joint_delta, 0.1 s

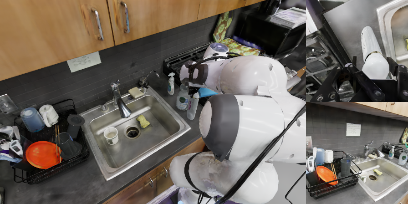R joints -32 -24 -10 -150 0 139 -20, 343 -294 318, 19 -10 -98, 37 93 -2, 67. Camera -93 278 972, 58 -37 -72, -54 -84 0

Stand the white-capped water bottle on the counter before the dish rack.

R510505494492515524493459
